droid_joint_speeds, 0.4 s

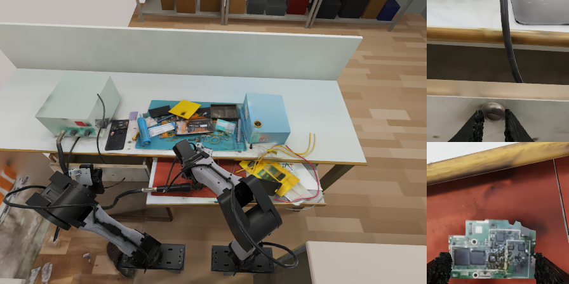R joints 36 93 55 -35 14 47, 291 11 49, 36 -4 -93, -22 -98 -4, 66. L joints 63 118 40 37 55 34, 298 426 14, 93 0 -37, 2 -100 4, 19. Camera -85 -36 874, 54 0 -84, 3 -100 2

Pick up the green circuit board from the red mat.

[0.03, -0.45, -0.28, 0.36, -0.26, -0.52, 0.47, 0.59, -0.14, 0.05, -1.15, 0.34, 1.06, 1.00]
